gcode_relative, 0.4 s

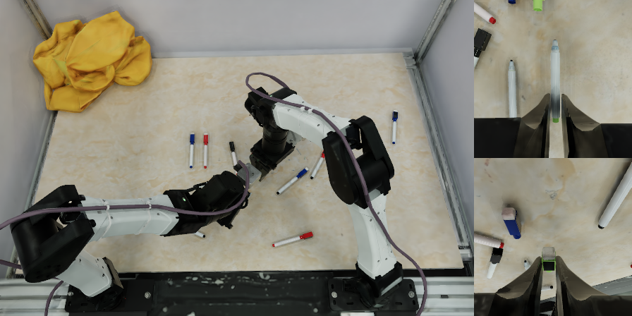R 302 -57 49, -9 4 -100, -71 -71 3, 12. L 205 10 55, 50 -46 -73, -68 -74 0, 8. Camera -162 -22 975, 48 3 -87, 0 -100 -3

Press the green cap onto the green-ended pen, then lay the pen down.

T1 G91 G1 X-0.5 Y0.7 Z0.1 A0.3 B0.2 C-0.1 S0.0
T2 G91 G1 X15.3 Y5.5 Z-2.6 A-0.7 B-0.4 C-0.2 S0.0
